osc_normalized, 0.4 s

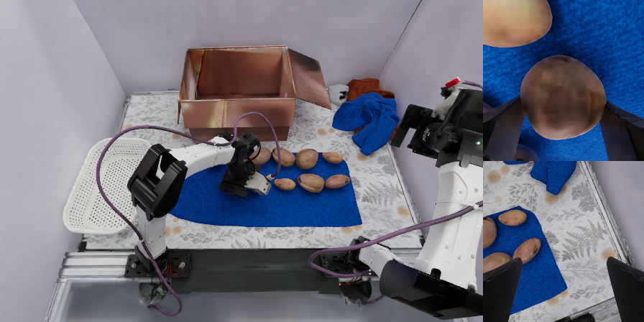R 246 -410 308, 69 -28 -67, -39 -92 -1, 84. L 271 67 27, -8 -14 -99, -90 43 1, 71. Camera -126 23 852, 51 2 -86, 0 -100 -2

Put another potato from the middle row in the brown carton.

[0.000, 0.000, 0.000, 0.000, 0.000, 0.000, -0.82, 0.066, -0.003, 0.261, -0.155, -0.051, 0.172, 0.34]
